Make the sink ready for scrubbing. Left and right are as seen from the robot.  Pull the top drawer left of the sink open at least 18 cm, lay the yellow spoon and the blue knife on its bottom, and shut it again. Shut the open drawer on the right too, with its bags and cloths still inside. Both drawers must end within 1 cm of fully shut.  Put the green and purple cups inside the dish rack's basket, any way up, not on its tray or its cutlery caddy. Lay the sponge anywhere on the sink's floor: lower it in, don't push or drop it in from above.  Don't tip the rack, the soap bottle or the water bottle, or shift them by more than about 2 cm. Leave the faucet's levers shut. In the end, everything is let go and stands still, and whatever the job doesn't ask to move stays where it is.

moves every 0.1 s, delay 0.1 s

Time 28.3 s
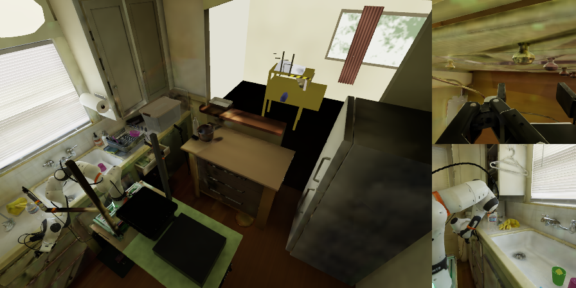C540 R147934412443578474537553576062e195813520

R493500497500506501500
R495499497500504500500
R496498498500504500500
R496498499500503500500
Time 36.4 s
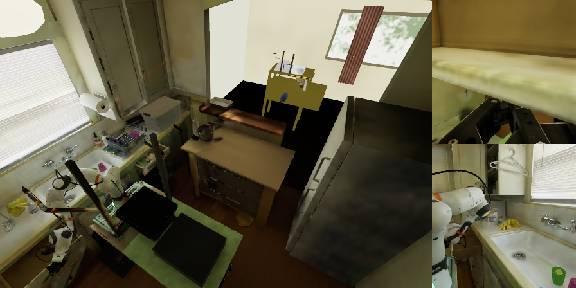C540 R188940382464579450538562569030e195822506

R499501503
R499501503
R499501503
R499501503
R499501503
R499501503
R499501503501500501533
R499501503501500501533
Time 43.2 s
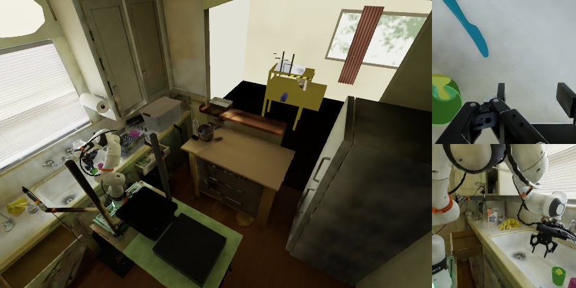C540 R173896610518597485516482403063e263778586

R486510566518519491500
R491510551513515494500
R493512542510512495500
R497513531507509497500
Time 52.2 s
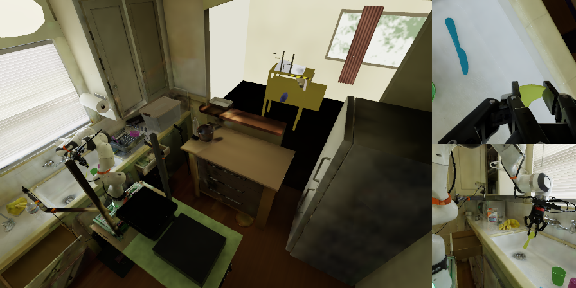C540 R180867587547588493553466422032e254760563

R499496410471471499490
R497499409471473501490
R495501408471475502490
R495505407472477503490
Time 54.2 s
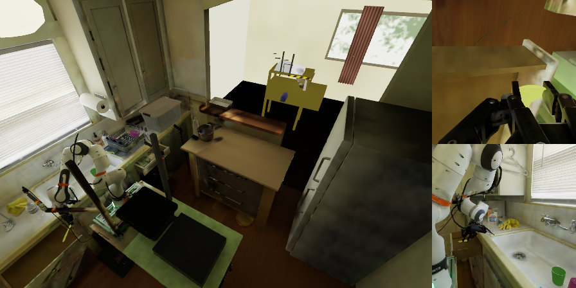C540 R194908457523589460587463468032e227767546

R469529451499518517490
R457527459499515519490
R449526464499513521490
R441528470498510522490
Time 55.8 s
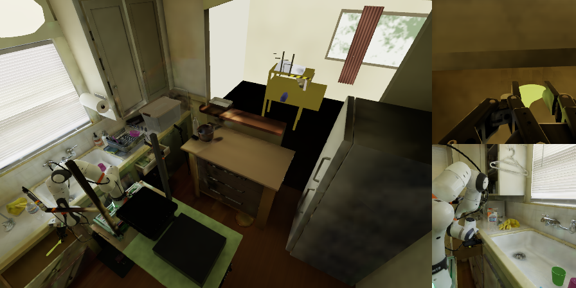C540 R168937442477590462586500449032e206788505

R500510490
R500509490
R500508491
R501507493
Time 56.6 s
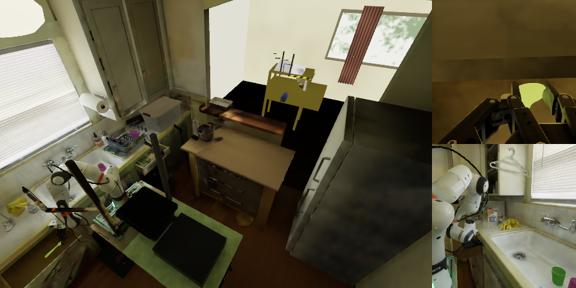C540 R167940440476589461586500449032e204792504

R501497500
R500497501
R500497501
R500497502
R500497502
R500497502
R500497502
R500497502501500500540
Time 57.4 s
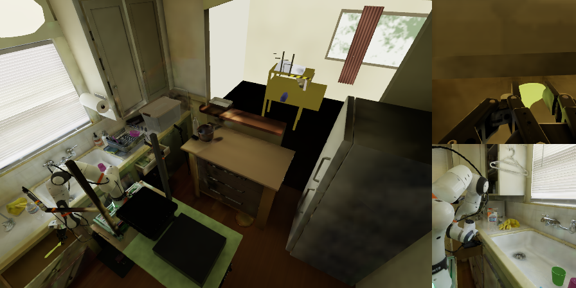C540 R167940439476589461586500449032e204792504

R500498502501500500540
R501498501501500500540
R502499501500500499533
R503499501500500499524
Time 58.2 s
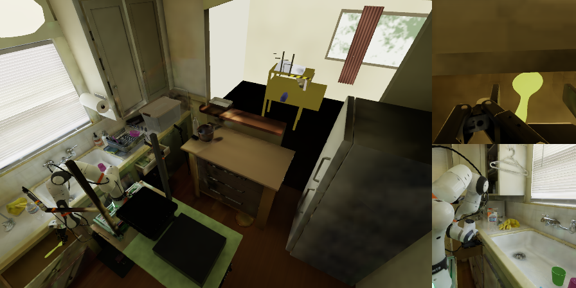C540 R167939440476589461586500448075e204792504

hold
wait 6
R503488505
R506476510
R512465511497505497500
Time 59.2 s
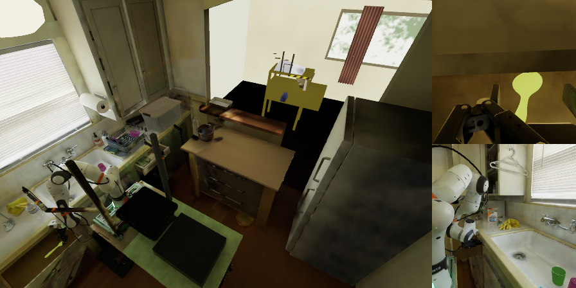C540 R168938441476589461586500448075e205790507

R517457511493509494500
R527450507486520485500
R534446504481529478500
R533447509479533472500
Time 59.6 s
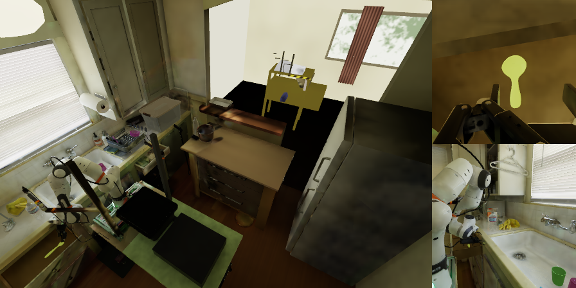C540 R174925441479586454574483435075e208782519

R529449515480534469500
R520454523483533467500
R512456528485532467500
R505457533487531467500
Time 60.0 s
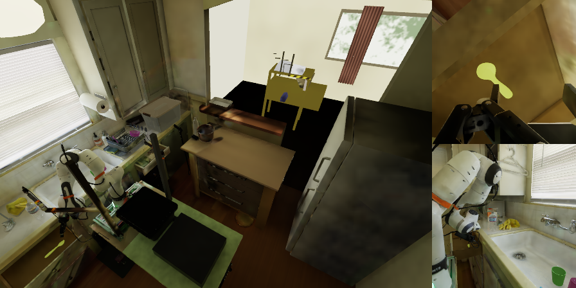C540 R182911446490581443537450422075e216777543

R500457535488531467500
R494457543490532465500
R490456549491533463500
R484457560494534462500
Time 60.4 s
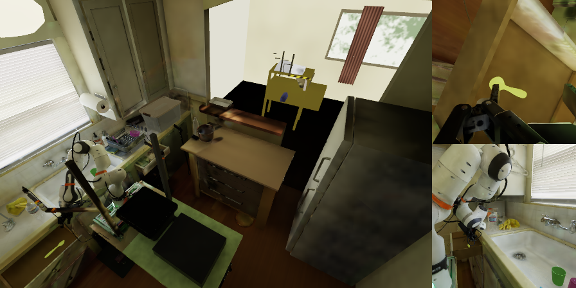C540 R185900461501578437491438422075e232773565

R480457569497535461500
R475462578502533464500
R471467584507531467500
R468476588512529472500
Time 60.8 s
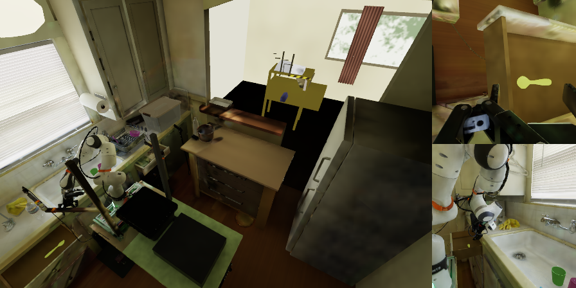C540 R185891484512573433444449435075e253768573

R467482589516526476500
R467488591519524480500
R467491593521522483500
R466495595522521487500
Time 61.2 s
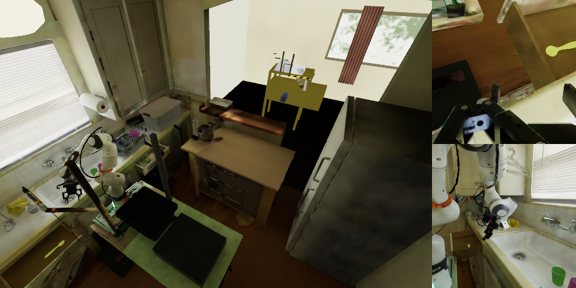C540 R181888511516578440419476446075e260761566

R466499598523520490500
R466502599524518493500
R467504600525516495500
R467506598526514497500
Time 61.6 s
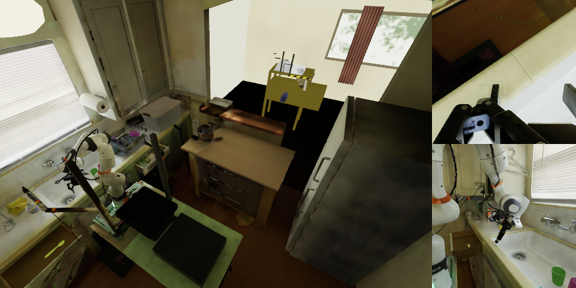C540 R178891540517588455408498461075e258756558

R468508597525513499500
R468511596525513502500
R467515595525512504500
R466519594525512507500
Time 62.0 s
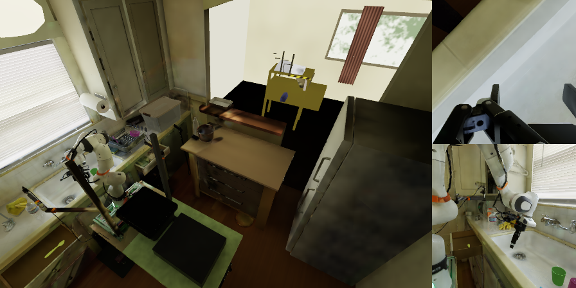C540 R176895570517596478404511474075e254757557

R465523591524511508500
R464528589523509510500
R464532588523508510500
R465536588523507511500
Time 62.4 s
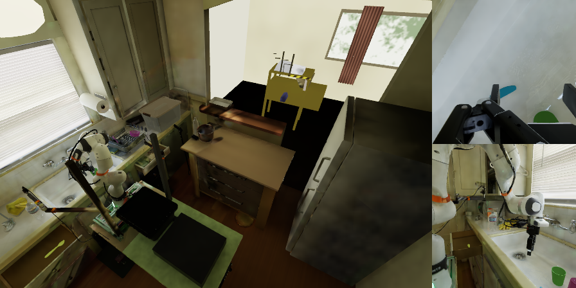C540 R173899599513599505402513487075e250760561

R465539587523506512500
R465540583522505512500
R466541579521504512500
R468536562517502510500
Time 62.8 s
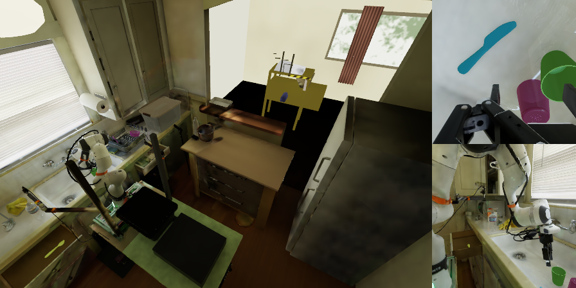C540 R170907626507595530400508497075e244767568

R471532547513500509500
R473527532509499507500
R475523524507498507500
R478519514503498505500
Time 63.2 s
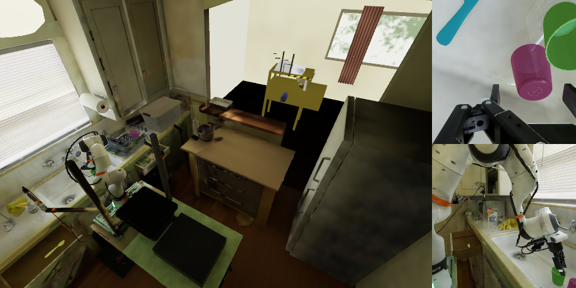C540 R168912640504590543400504500075e239773572

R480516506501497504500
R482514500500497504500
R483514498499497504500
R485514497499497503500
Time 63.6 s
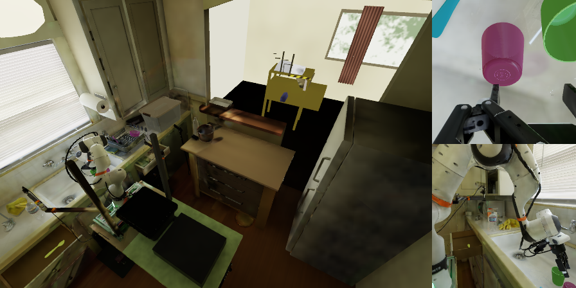C540 R167913642503589545400503501075e237775573

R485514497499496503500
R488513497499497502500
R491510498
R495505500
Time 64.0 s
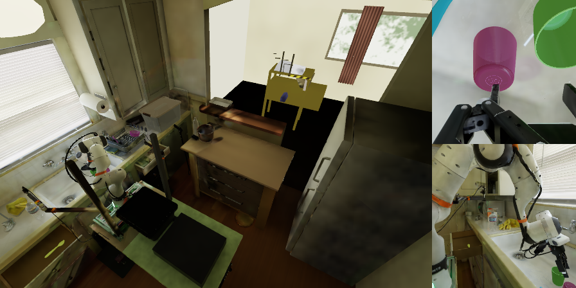C540 R164916641500590544400501498075e236777573

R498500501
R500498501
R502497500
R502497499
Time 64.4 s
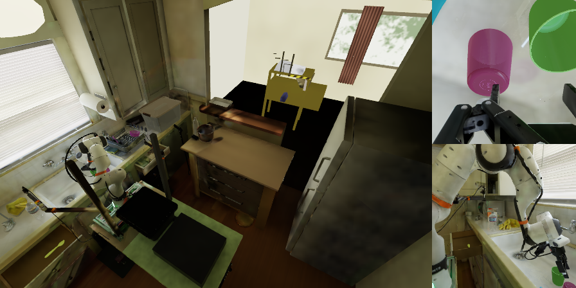C540 R163917642499590544400500498075e235778574

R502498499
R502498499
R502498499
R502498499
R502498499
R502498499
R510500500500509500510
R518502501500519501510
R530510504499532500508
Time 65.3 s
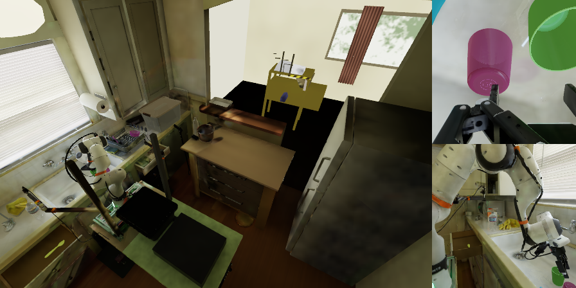C540 R164917642500590544400498504085e235778574

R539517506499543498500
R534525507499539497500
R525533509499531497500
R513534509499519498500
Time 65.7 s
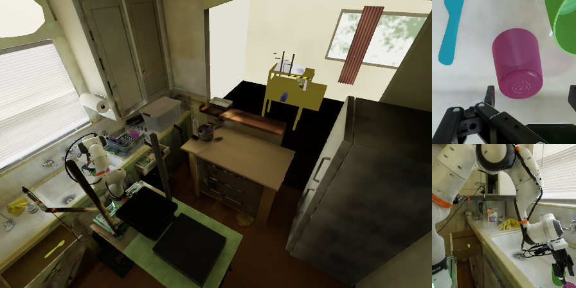C540 R175921644516590541408498540085e233780574

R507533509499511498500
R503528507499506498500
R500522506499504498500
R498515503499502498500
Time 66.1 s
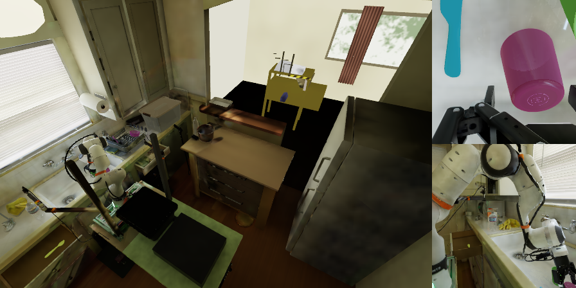C540 R178928647519590539412499547085e231784576

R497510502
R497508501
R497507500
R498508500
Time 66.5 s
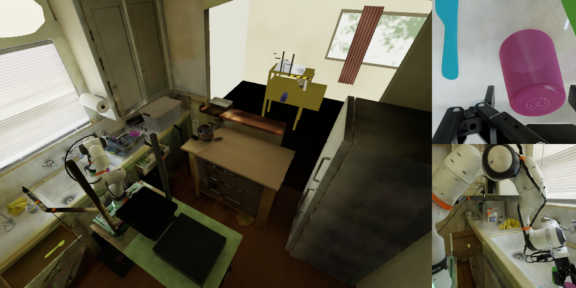C540 R177928647519590539412499547085e231785577

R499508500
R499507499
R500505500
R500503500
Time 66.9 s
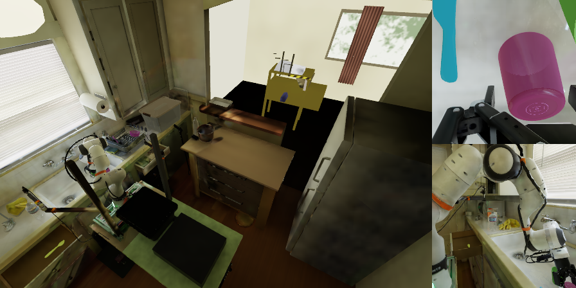C540 R177930647521590539412499548085e230787577

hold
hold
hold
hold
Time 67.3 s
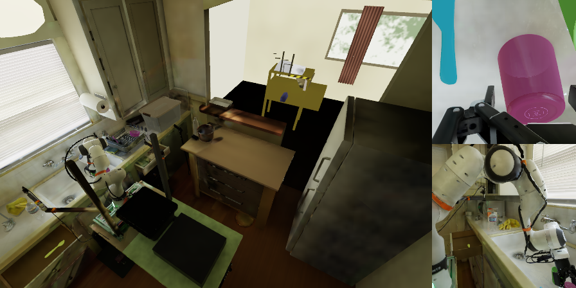C540 R177931647521590538412500548085e229787577

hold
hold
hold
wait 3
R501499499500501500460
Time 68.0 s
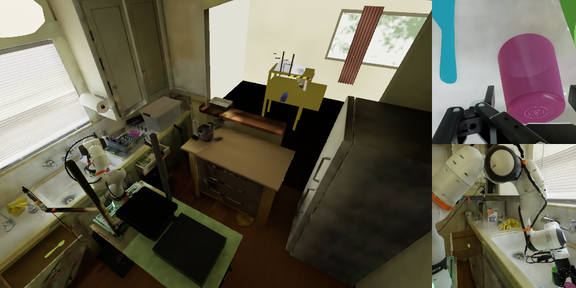C540 R177931647521590538412501548085e229787577

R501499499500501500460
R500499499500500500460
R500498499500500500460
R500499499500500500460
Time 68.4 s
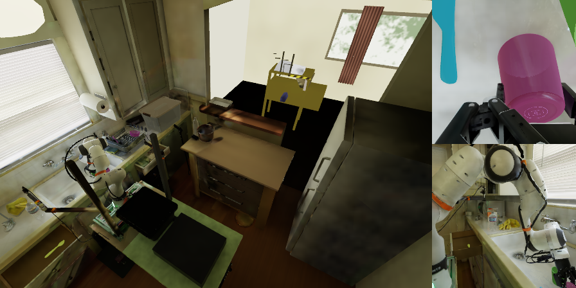C540 R177931647522590538412501548064e229787577

R500499499500500500460
R500499499500500500460
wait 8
R501486499
R501473499
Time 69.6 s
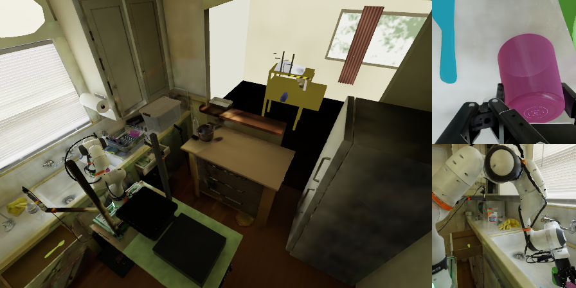C540 R177930647522590538412500548064e230786577

R504448499495499502490
R507428498491497504490
R514413500487494506490
R522406501486493507490
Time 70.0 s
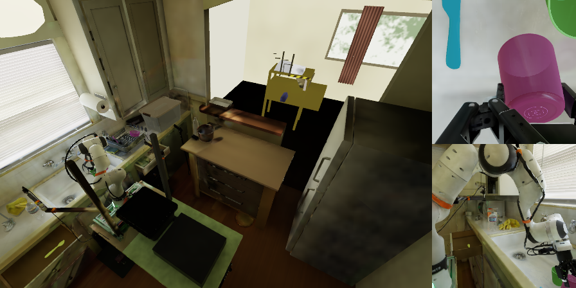C540 R175914647518593532412501547064e237777573

R529405503486491507490
R531408504488489507490
R532411507491487508490
R531413510493486508490
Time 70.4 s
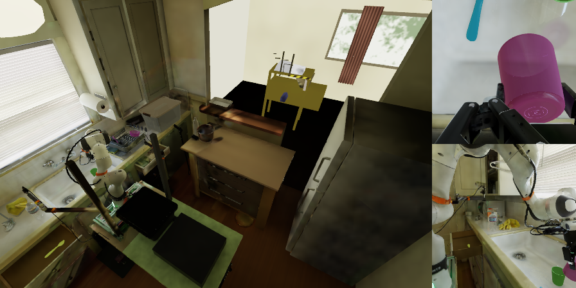C540 R183885649507598520408499538064e251762565

R532415517497484508490
R532416523501482508490
R534419532506481508490
R535422538510480508490
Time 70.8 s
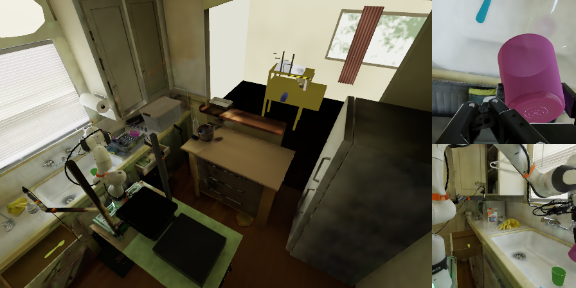C540 R191859655495598518403491521064e260754553

R538427546514479508490
R539431553517479508490
R542439563521480508490
R544445572523482508490
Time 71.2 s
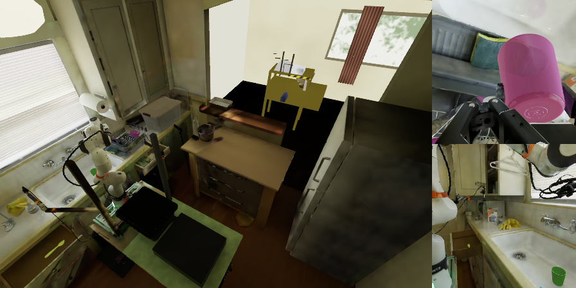C540 R202838666482594529402482497064e265750545

R546459579523484507490
R548470584522485506490
R547488587519484504490
R545502591516483502490
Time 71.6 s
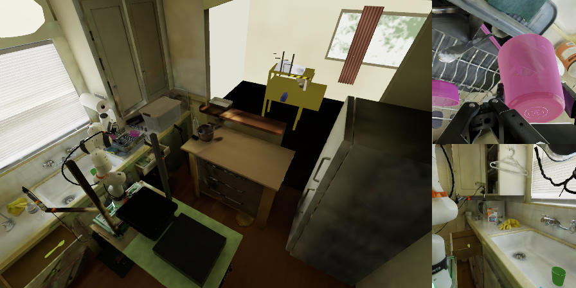C540 R217827684471586542405479476064e268750547

R539525589512476495490
R534542588509470490490
R524558575506463486490
R518567564502458484490
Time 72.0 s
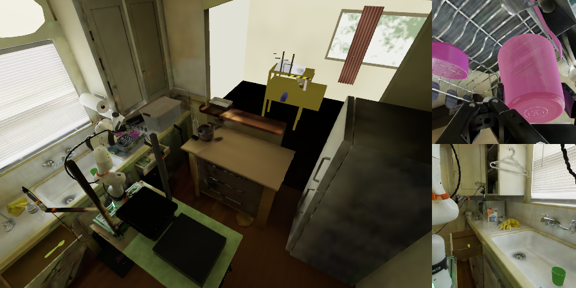C540 R228837701466585539415490448064e270757561

R510565548501465487490
R505559536501474489490
R501553526502485493490
R499548518502492496490
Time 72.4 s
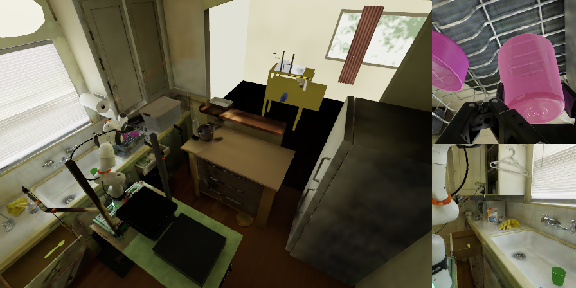C540 R228856707464590526435496424064e272766576

R500539515503497497490
R502532516504500498490
R505524517505501498490
R506520516505501498490
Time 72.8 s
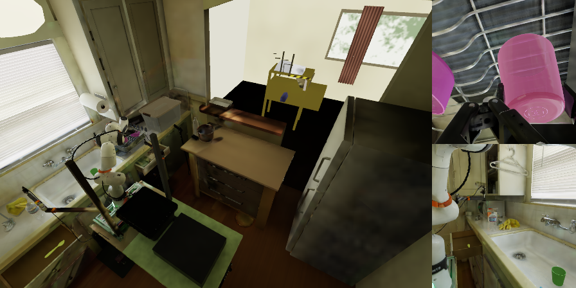C540 R225867707464590523438495421064e272770581

R508516516505502498490
R509513516505502498490
R509510516505502498490
R510507516505502498490
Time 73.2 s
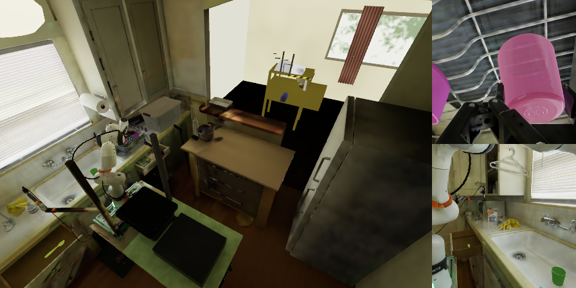C540 R225869706464590523438496421064e271772582

R510506516505502498490
R510505516505502498490
R510505516504502498490
R509505513503501498490
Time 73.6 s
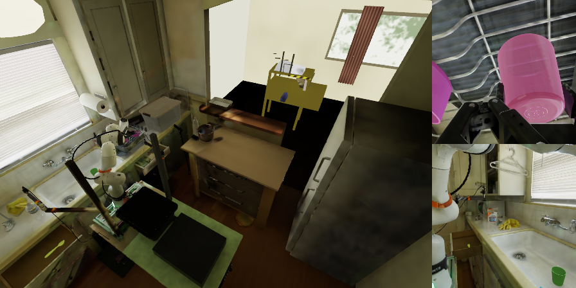C540 R225870708465590525438498422064e272772582

R507504510
R505502508
R502499506
R500498503
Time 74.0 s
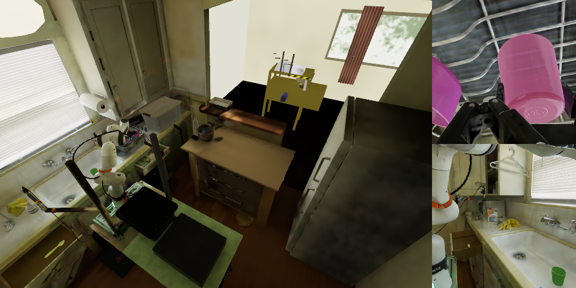C540 R228871710466590527438500422064e272773583

R499498501
hold
hold
R499500498
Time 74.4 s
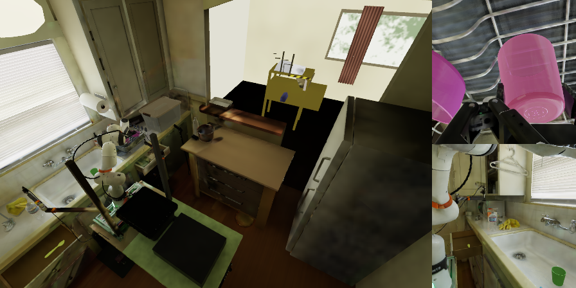C540 R228871711466590528437500422064e272773584

R499500498
R499500498
R499500498
R499500498
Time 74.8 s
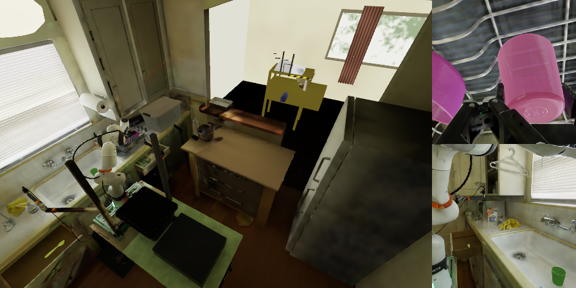C540 R227871711466590527437500422064e272773584

R499500498
hold
hold
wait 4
R500500500500500500515
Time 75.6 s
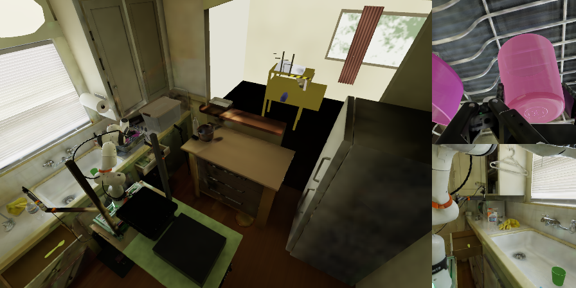C540 R227871710466590527437500422064e272773584

R500500500500500500515
R500500500500500500515
R500500500500500500509
hold
